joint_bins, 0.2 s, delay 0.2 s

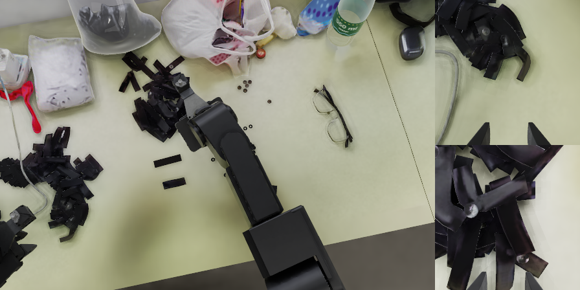R joints -47 -2 17 -43 -10 10 67, 629 -91 20, 35 14 -93, 38 -93 1, 26. L joints 56 -55 -73 89 65 -27 -55, 448 257 96, 19 -32 -93, -87 -49 -1, 26. Camera 328 -66 926, 26 -6 -96, -21 -98 0

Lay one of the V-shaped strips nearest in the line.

128 128 128 128 128 128 128 69 128 128 128 128 128 128 128 66
